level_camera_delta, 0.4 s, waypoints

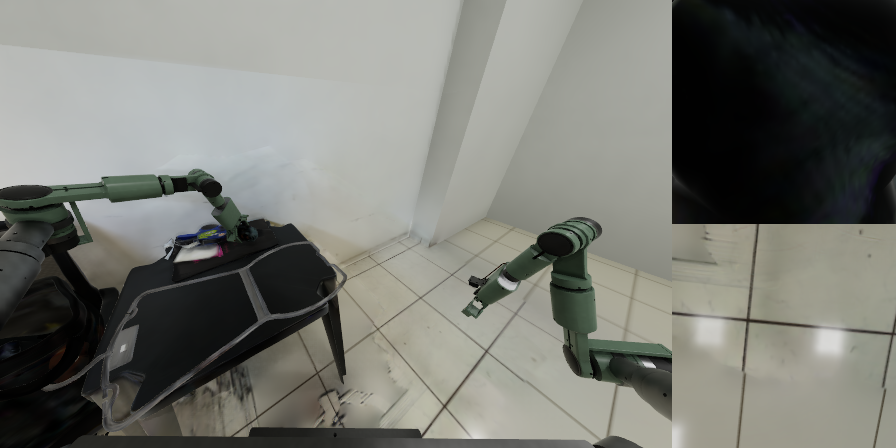R 449 541 408, -1 96 29, 75 -19 63, 75. L -430 480 737, 5 92 39, 14 -39 91, 68. Base. Camera 536, 0 50 87, 100 0 0

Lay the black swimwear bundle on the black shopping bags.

R500500500 L500512501500501499494 B500500500
